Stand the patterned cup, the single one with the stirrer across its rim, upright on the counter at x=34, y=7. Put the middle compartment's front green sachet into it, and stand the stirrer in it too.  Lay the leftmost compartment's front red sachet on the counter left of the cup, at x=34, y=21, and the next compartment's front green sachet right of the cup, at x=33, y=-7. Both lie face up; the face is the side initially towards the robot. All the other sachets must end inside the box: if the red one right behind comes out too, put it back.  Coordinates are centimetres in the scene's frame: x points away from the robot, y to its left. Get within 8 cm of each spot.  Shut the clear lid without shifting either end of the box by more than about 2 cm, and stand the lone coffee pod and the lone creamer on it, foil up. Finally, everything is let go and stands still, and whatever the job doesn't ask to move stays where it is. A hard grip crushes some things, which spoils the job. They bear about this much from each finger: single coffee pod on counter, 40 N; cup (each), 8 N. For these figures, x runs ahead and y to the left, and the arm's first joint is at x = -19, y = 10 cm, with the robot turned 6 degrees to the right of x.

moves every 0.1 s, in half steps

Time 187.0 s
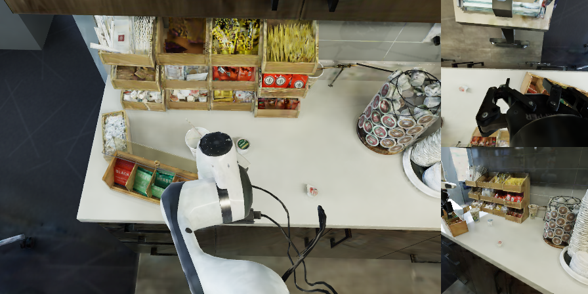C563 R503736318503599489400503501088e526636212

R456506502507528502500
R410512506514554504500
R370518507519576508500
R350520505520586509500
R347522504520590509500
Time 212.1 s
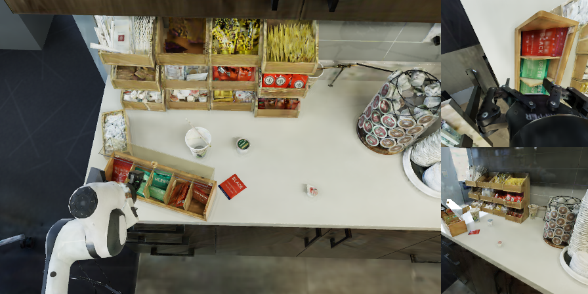C563 R439762340512592537529461588088e454691199

R506514536
R500510528
R496508521
R494508518
R495508517
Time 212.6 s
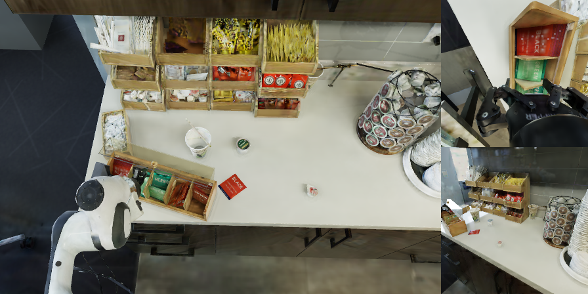C563 R441764345512592537528461588088e453691203

R497510518
R498510520
R497508515
R496506511
R495504507
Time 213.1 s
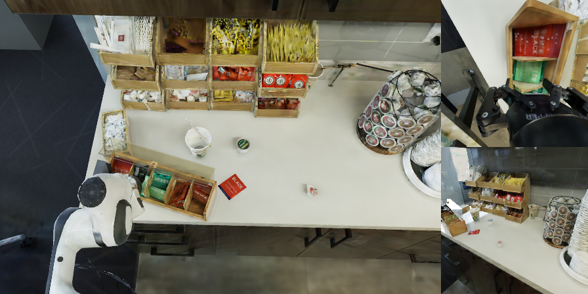C563 R441765347512592537528461588088e452692205

R495504504
R497502502
hold
hold
hold
hold
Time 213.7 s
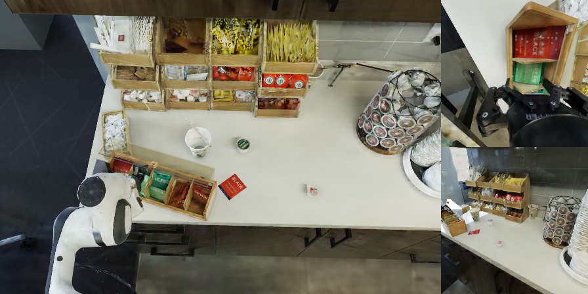C563 R441766347512592537528461588088e452692206

hold
hold
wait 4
R500502500
R499508498
R499512498
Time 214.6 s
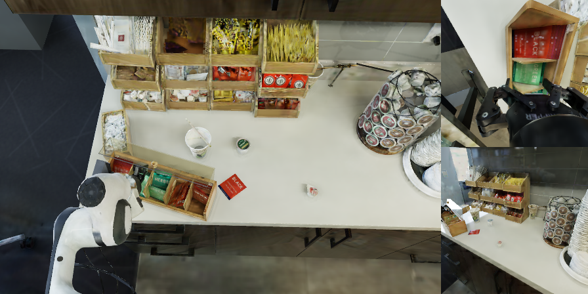C563 R441766347512592538528461588088e452693206

R500516497
R502518499
R502518499
R503514500
R501508502
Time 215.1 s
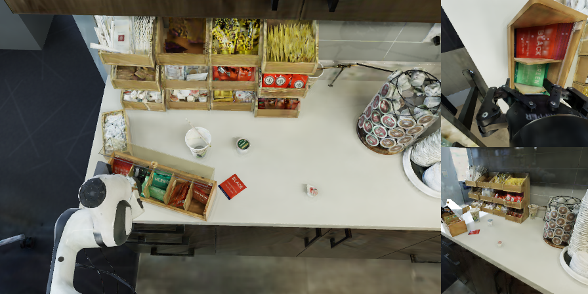C563 R441768347512592537528461588088e452694206

R501506502
R500504500
hold
hold
hold
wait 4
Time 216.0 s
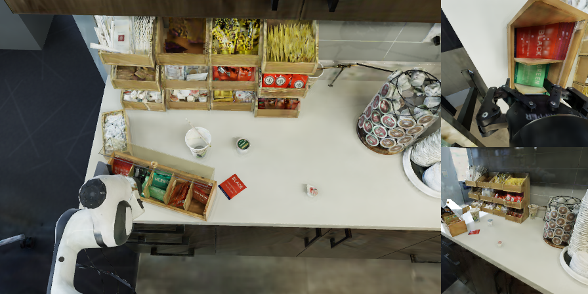C563 R441769347513592537528461588088e451694206

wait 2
R500498497
R499498496
R498494491
R497492490
R497490487
R496486485
R495484481498500501500
R495482478
R494480477494500502500
R496480475493500503500
R497482477493502503500
